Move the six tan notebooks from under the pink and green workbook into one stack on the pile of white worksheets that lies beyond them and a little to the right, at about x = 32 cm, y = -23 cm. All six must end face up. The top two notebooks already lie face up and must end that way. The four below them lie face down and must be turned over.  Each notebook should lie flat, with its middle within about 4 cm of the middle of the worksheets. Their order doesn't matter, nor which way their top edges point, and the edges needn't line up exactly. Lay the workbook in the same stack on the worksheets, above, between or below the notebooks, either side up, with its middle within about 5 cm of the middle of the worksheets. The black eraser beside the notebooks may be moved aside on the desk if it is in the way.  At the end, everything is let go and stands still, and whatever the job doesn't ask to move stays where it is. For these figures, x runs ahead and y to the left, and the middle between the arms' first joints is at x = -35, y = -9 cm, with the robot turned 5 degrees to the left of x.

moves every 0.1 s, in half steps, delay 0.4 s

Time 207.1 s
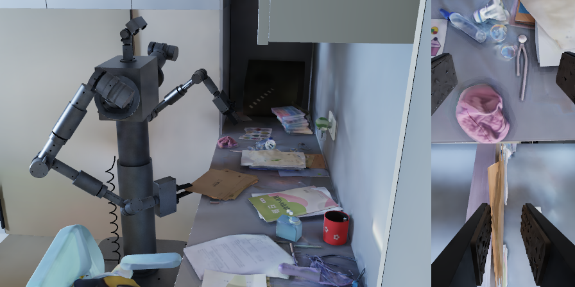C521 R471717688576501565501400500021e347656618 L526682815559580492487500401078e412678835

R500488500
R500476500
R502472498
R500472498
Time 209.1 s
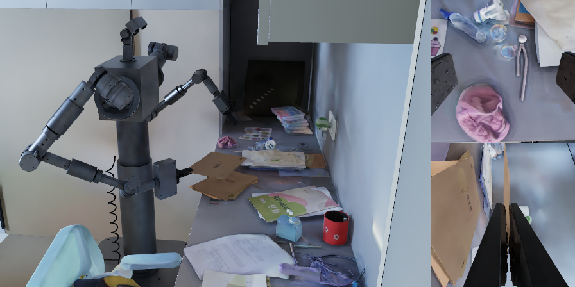C521 R472695688577499564499400500001e340649614 L526682815559580492487500401078e412678835

R512500497500502500499e504504500
R541504485498510500499e514518502
R579506469494518499499e529534509
R614504455492526497499e544548517
R635502445492532499499e555558522
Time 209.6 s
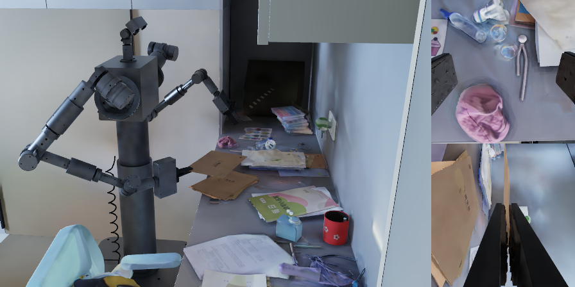C521 R472695687577500564500400500001e340649613 L526682815559580492487500401078e412678835

R648496439494536501499e567562527
R648494435494540503499e574560532
R644488440497538506499e580558535
R631486445501536510499e583552539
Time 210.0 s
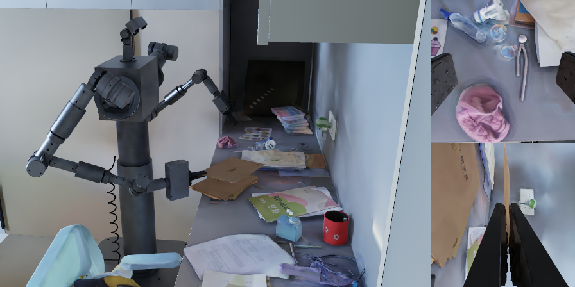C521 R490697680586503551500400505001e347656616 L526682815559580492487500401078e412678835

R616486453501534510499e581542539
R599486467505528511500e579536538
R578492475504522514499e568526533
R559492489508516513499e558518530
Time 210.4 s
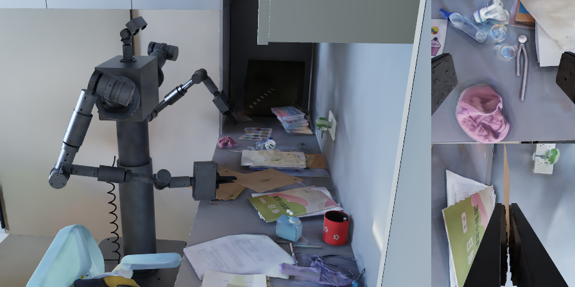C521 R521696665597508524506401508001e362668622 L526682815559580492487500401078e412678835

R540496496505512509499e541512524
R524494499505506506499e526506515
R510496501e511502507
hold
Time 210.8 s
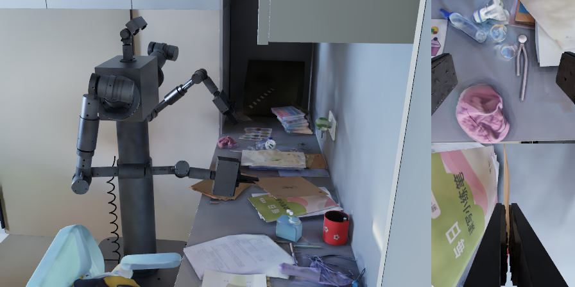C521 R541694658598517505517402504001e377675630 L526682815559580492487500401078e412678835

hold
hold
hold
R500510500
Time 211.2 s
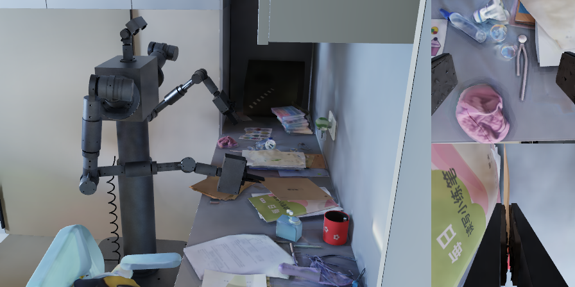C521 R545694658598521502521402500001e382677633 L526682815559580492487500401078e412678835

R500520500
R502522500499500512519
R504520500499502524519
R506518501499500526526
R510516503499500524519e550516462
R512518503501500524524
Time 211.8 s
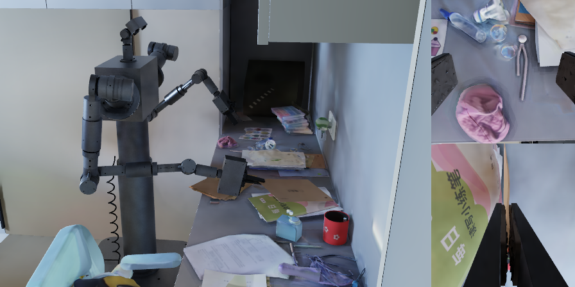C521 R545697658597523501523403500007e384677633 L526682815559580492487500401078e412678835

R512520501501500524520
R514520500499500524525
R516522500499500524519
R510512501502500514505
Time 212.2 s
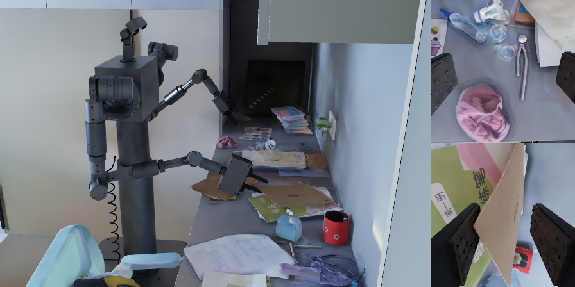C521 R547701658591541500541409500046e393680625 L526682815559580492487500401078e412678835

R492500501
R478500500
R474502499
R474500499
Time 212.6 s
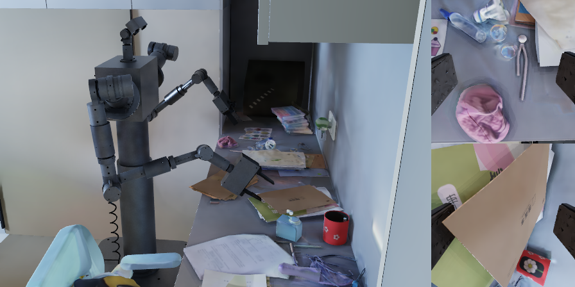C521 R549706658583556500556417501078e402682624 L526682815559580492487500401078e412678835

R474500499
R480502500
R482496500
R480488500
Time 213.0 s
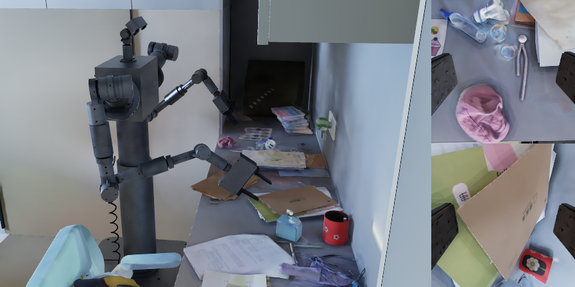C521 R545706658582557501557418501078e400682624 L526682815559580492487500401078e412678835

R478486498
R482482498
R486478500
R488476499
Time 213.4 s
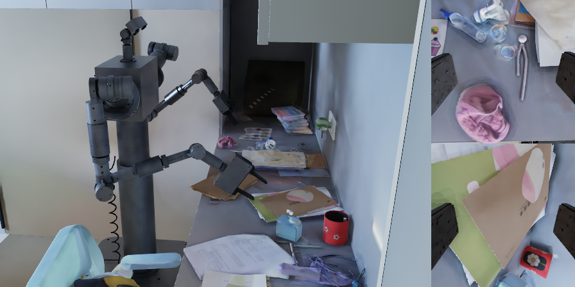C521 R541705658583556501556417501078e396681624 L526682815559580492487500401078e412678835

R488478499
R492488501
hold
hold
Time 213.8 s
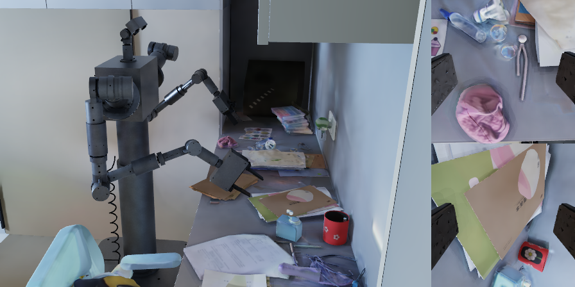C521 R538700657583556500556417501078e393681624 L526682815559580492487500401078e412678835

hold
R493504527498494500500e496500500
R467516598498482496500e482498502
R433526674501468492500e466494502
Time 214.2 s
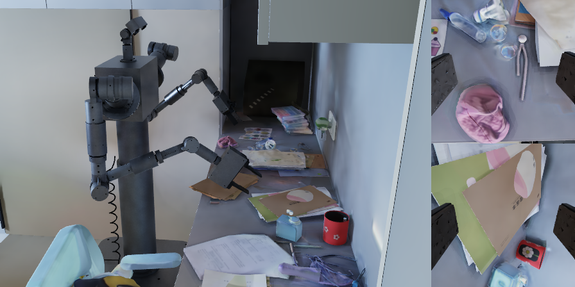C521 R536698657583556500556417501078e392680624 L526682815559580492487500401078e412678835

R404526708503462490500e460492500
R396520691503464492500e466492500
R420512630501474494500e476494501
R467504550502490498500e490498499
R495500509
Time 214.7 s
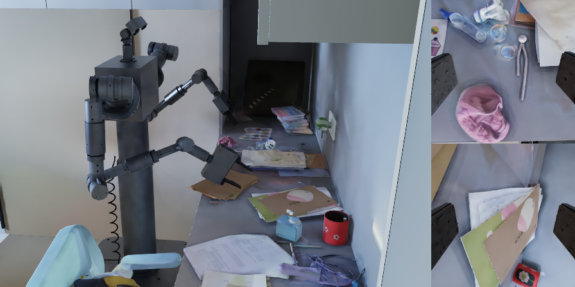C521 R526702683584553514552415510078e388680624 L526682815559580492487500401078e412678835

hold
hold
hold
R496510500
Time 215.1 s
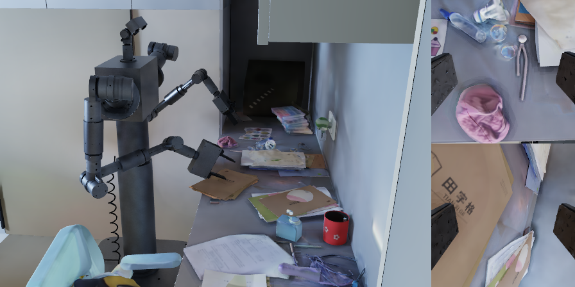C521 R513703706582550528547413516078e383679625 L526682815559580492487500401078e412678835

R494522501
R492526499
R488524499
R490516499
R484506500
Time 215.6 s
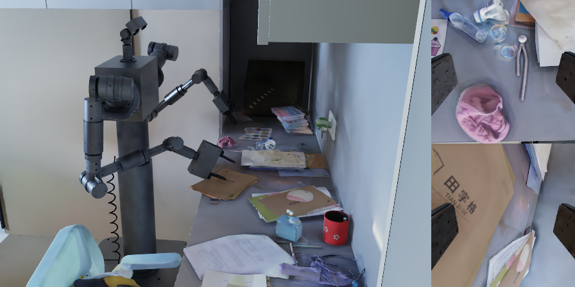C521 R513705706582550528547413515078e383678625 L526682815559580492487500401078e412678835

R474504501
R470504499
R470502499
R480504498
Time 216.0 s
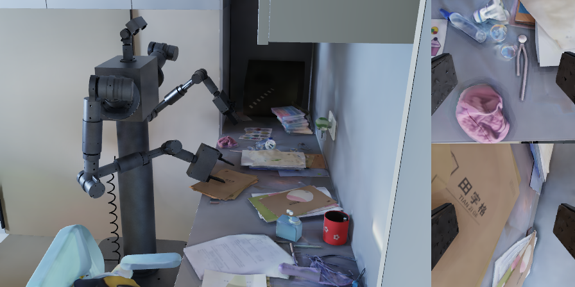C521 R511707706583548528546412516077e380678624 L526682815559580492487500401078e412678835

R480504498
R476504499
R476504499
R480504498
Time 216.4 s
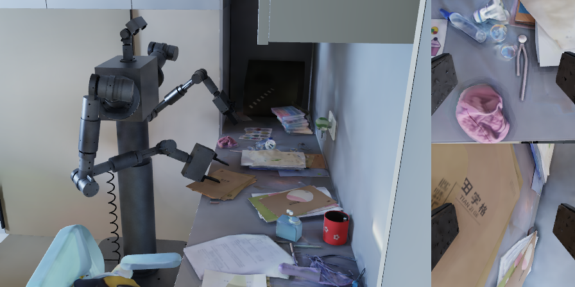C521 R506707707583548528546412516077e375676624 L526682815559580492487500401078e412678835

R480506498
R482504500
R490504499
R494492499
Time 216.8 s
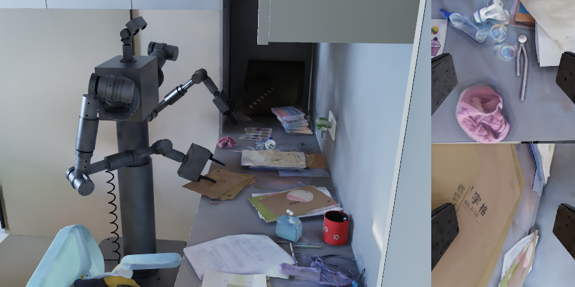C521 R502707707583548528546412516077e372674623 L526682815559580492487500401078e412678835

R496478498
R496474498
R496472500
R498474500
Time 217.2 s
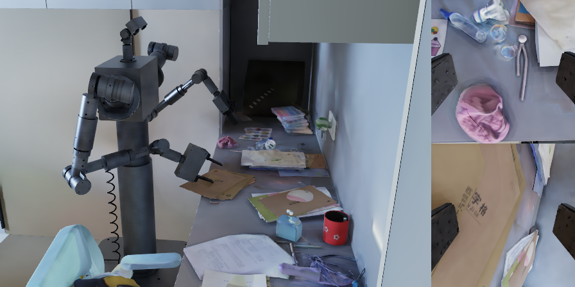C521 R499707707583549528546413515077e369673623 L526682815559580492487500401078e412678835

R500486500
hold
hold
hold
